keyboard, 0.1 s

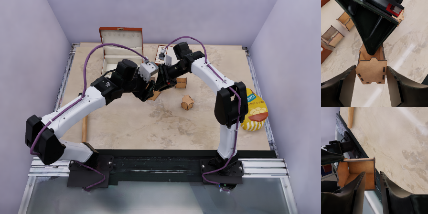R -2 781 510, -80 59 -8, 53 77 36, 24. L -40 743 477, 63 61 48, 62 -2 -78, 51. Camera 960, 2 88 47, 100 -2 0

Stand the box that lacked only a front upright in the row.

R> x1 L> x41
